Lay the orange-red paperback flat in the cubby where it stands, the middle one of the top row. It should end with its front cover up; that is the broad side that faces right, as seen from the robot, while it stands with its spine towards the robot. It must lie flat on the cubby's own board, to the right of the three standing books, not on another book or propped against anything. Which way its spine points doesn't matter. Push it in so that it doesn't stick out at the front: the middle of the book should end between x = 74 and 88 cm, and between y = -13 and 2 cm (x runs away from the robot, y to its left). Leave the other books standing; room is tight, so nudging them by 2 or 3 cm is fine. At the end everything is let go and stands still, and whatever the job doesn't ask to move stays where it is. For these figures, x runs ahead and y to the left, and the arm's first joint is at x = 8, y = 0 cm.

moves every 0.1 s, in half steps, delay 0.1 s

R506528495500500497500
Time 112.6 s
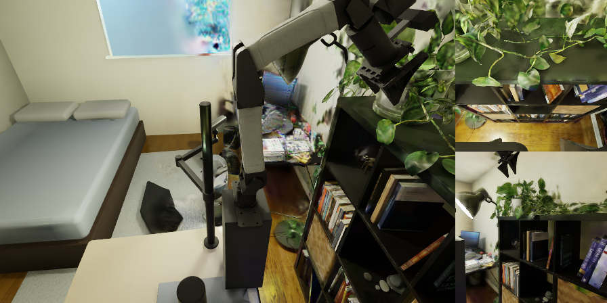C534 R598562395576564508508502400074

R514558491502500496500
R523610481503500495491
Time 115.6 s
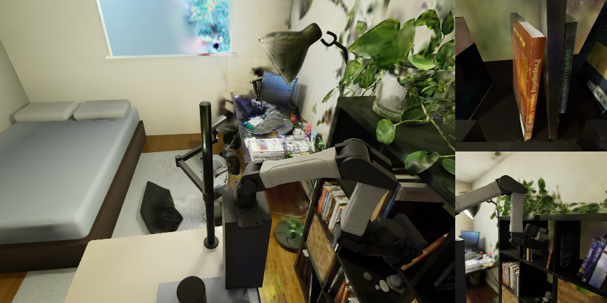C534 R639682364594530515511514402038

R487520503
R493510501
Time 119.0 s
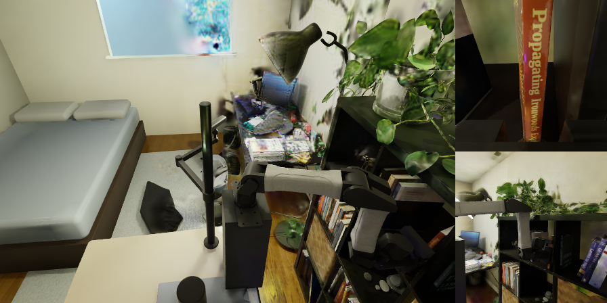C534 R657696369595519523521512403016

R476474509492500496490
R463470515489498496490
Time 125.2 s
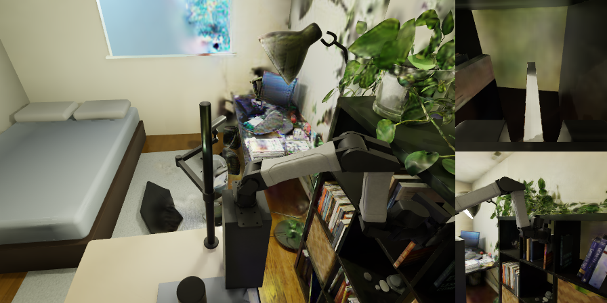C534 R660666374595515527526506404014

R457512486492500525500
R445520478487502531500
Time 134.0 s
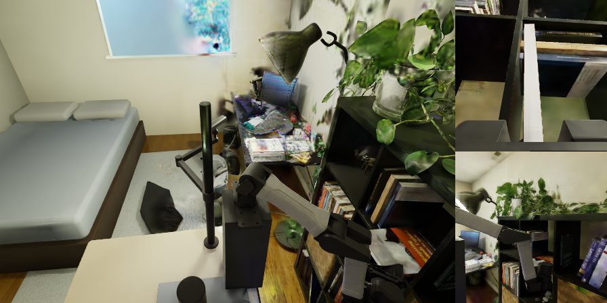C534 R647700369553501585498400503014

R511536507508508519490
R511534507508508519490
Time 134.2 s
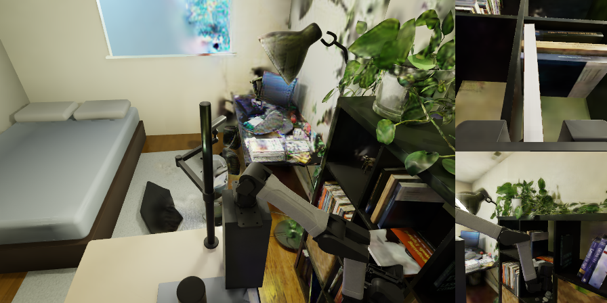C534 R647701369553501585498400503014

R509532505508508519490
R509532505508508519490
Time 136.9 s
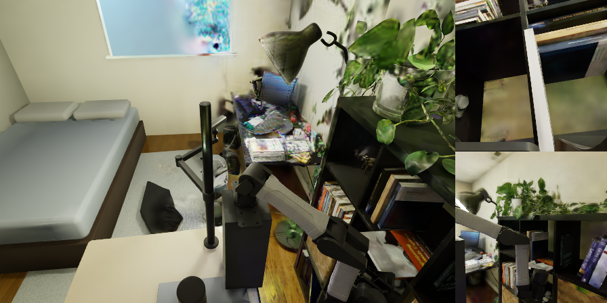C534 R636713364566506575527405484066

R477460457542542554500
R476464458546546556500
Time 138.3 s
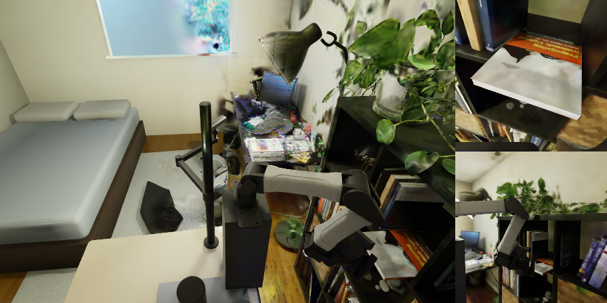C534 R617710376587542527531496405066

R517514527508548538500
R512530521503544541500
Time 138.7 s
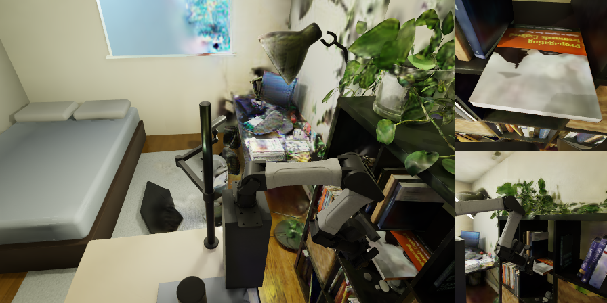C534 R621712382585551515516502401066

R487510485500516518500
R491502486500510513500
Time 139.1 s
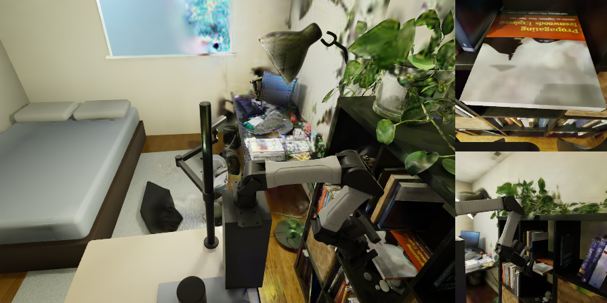C534 R620715382582557510510503400066

R501492494
R497496497
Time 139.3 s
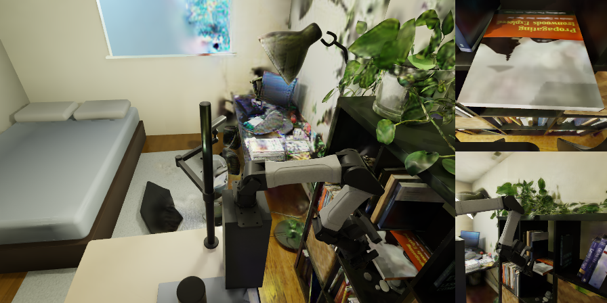C534 R620714381581558508508502400066

R493502501
R488506502
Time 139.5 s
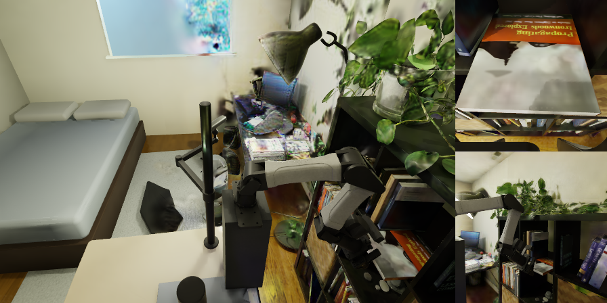C534 R621713381581558507508502400066

R487508503
R493504504
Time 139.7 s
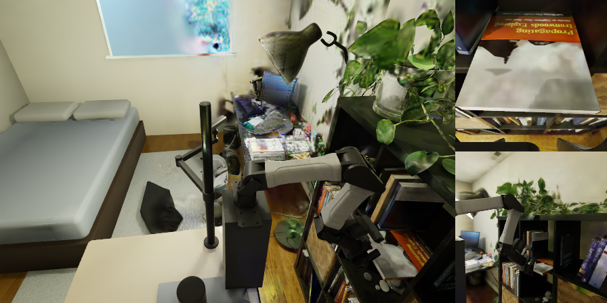C534 R620714381580559507508502400066

hold
hold
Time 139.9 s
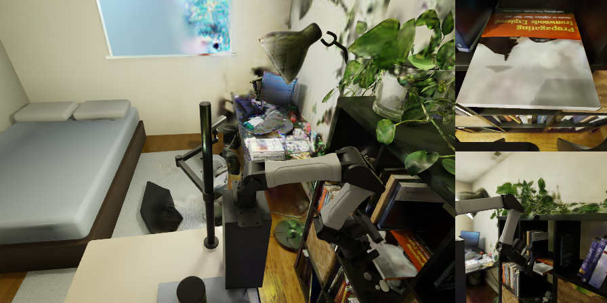C534 R620714381580559508508502400066

hold
R513498503
R522496505500498497500
R542492507501500494500
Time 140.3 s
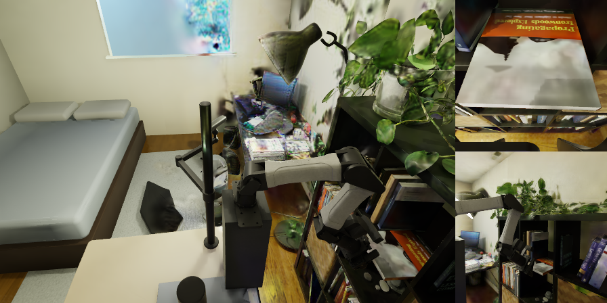C534 R619714381580560507507503400066

R564488509501500492500
R577482512501500489500
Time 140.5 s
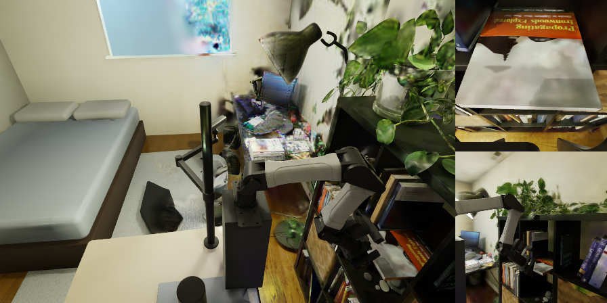C534 R623714381581559507507502400066

R577482514503498487500
R571484514501500486500
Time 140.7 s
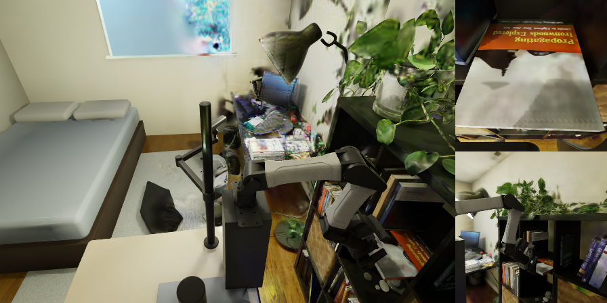C534 R629712381583556507507502400066

R573484513503500482500
R582478515503498479500
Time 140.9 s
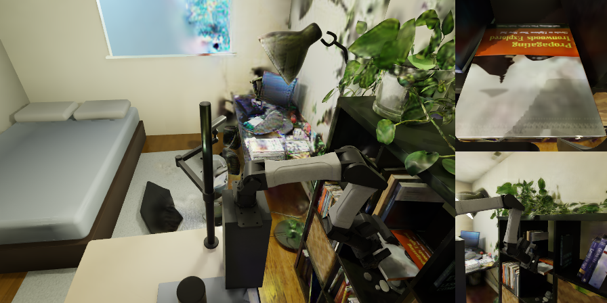C534 R632712381583555506506502400066

R588478516502496475500
R584484517504496476500
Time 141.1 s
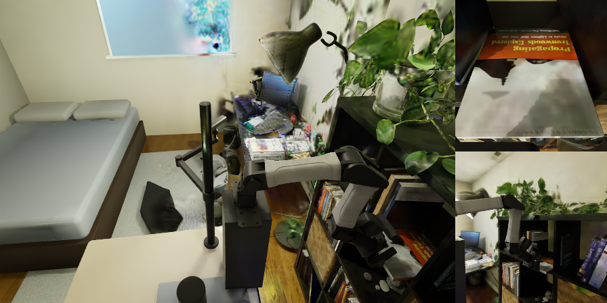C534 R638710381586551506506502400066

R578494519503496482500
R571502520503496485500
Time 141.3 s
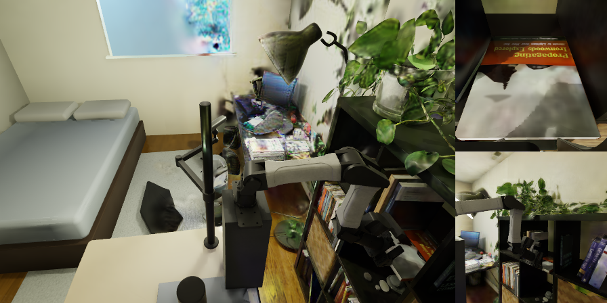C534 R645708382588547506506502400066

R566508521504496489500
R559516521504496492500
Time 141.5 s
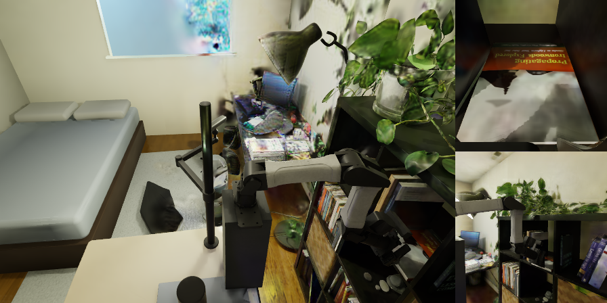C534 R651706382590543507507501400066

R553522521503496495500
R545524520502498496500
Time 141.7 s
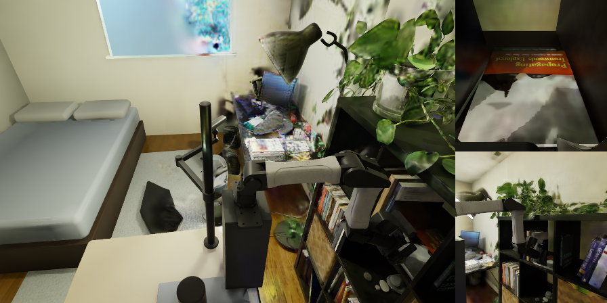C534 R655706382591541507507501400066

R531532519
R506544516502498506500
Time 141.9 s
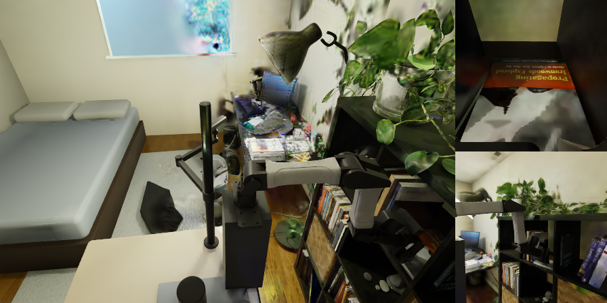C534 R661703383593537507508501400066

R489552512502498509500
R460528507503500510500
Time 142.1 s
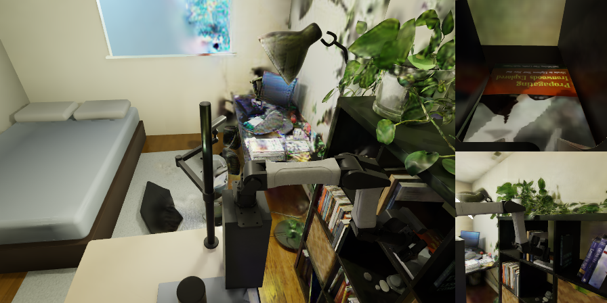C534 R663703384593536508508501400066

R440500506502500509500
R410478501504498507500
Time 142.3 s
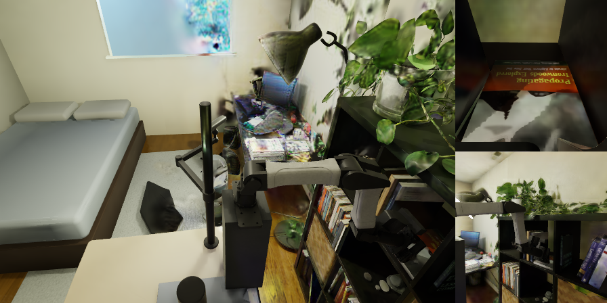C534 R658706384591540508508502400066

R409446497
R408434495502498493500
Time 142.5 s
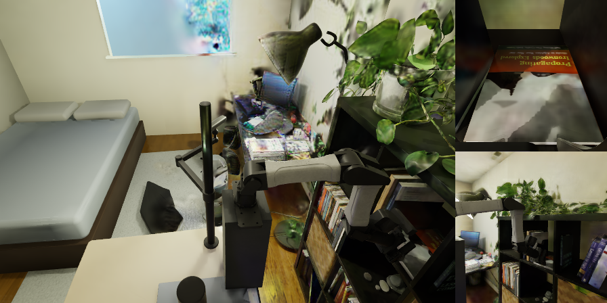C534 R650706384589545508508502400066

R416424492500498484500
R441422489501498479500
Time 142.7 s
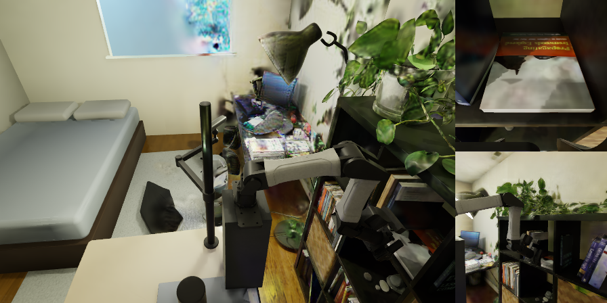C534 R636704384586550508507503400066

R463426489499498477500
R498438494501496476500
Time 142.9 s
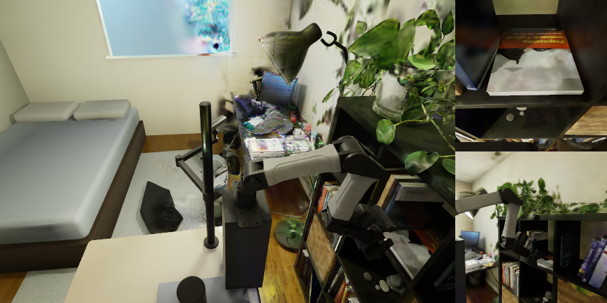C534 R629701383586550506506503400066

R518446500499494477500
R533456502499494477500
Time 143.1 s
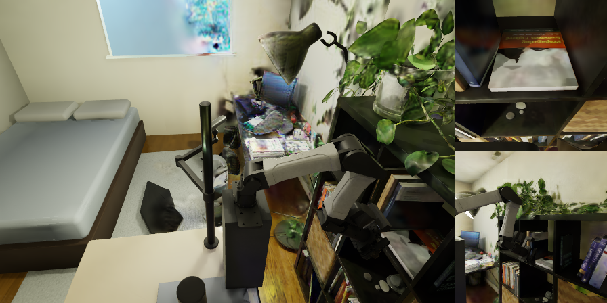C534 R627699383587549506505503400066

R528462503500494482500
R525466502500494484500
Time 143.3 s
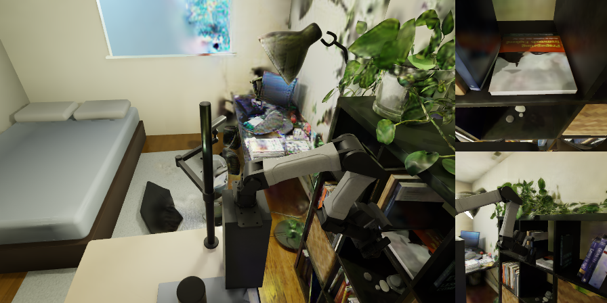C534 R628698383588547506505503400066

R523468502500494484500
R521472501500494487500
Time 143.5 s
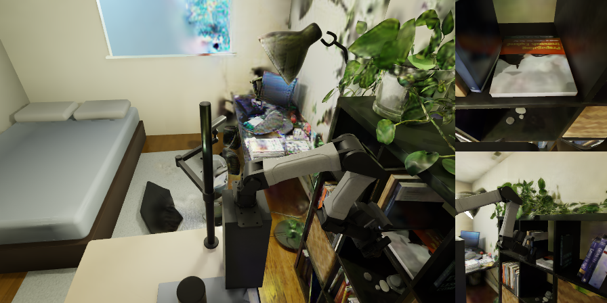C534 R629697383589546507506503400066

R516478500500496490500
R510488500498498494500
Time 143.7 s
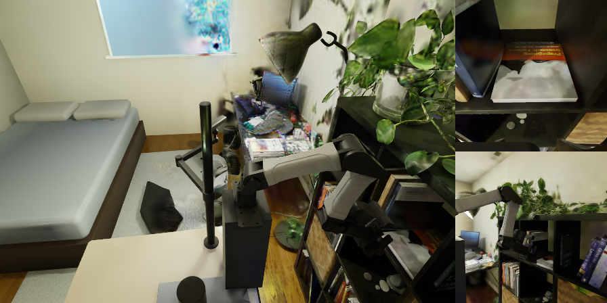C534 R631695383590543508507503400066

R506496501
hold
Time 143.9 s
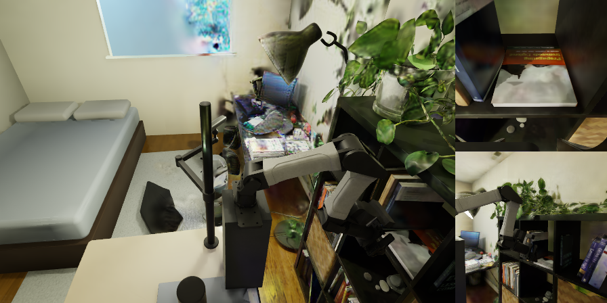C534 R632694383591541509508503400066

hold
R500504500
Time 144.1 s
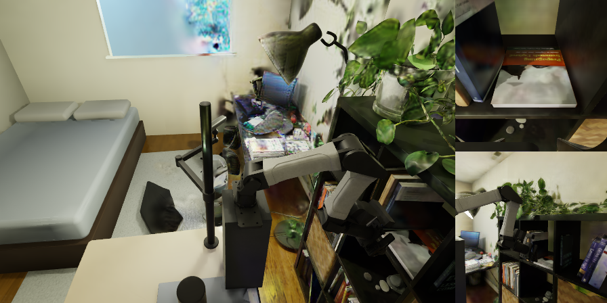C534 R632694383591541509508503400066

R498504501
R498504501
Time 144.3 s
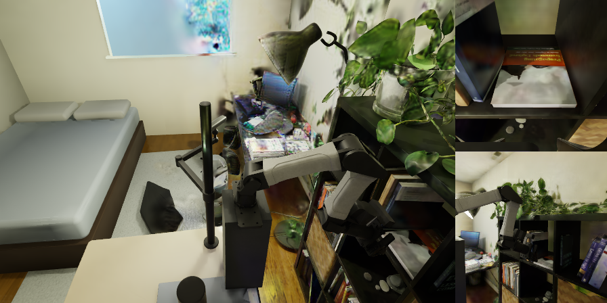C534 R632694383591541509508502400066

hold
hold
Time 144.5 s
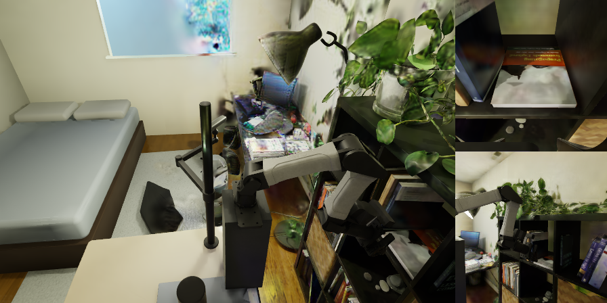C534 R632694383591541509508502400066

hold
hold
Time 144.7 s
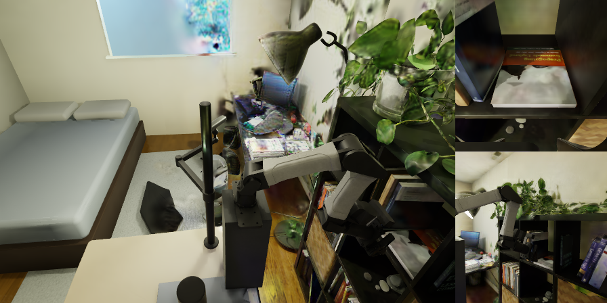C534 R632694383591541509508502400066

hold
R499504498
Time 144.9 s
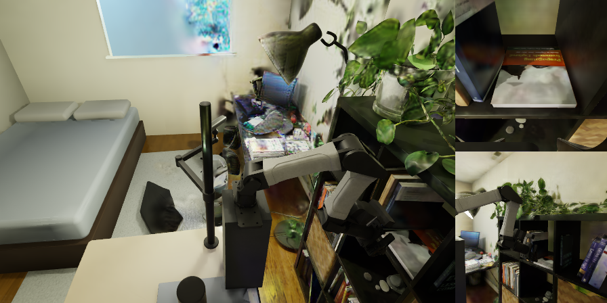C534 R632694383591541509508502400066

hold
hold
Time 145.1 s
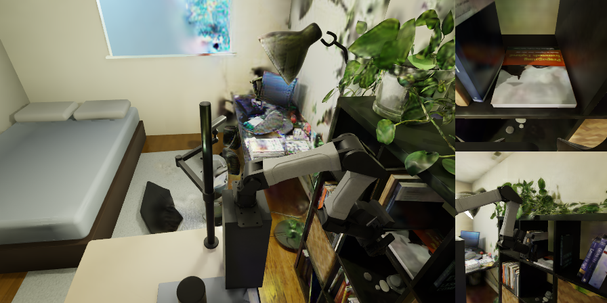C534 R632694383591541509508502400066

hold
hold
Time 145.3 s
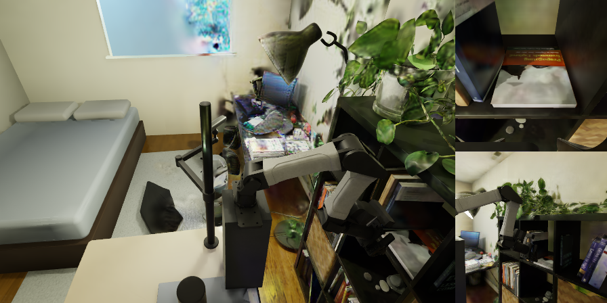C534 R632694383591541509508502400066

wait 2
R497504500
R497504500
R497504500
done
